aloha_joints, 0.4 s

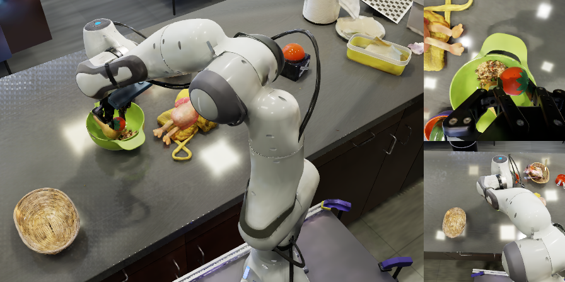R joints 23 10 -6 -114 2 124 -3, 561 184 137, 0 1 -100, -32 95 1, 40. Camera -443 454 1118, 58 -35 -73, -52 -85 0
[0.407, 0.173, -0.097, -1.982, 0.034, 2.156, -0.058, 0.46]

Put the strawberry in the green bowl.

[0.371, 0.282, -0.111, -1.956, 0.049, 2.234, -0.119, 0.00]
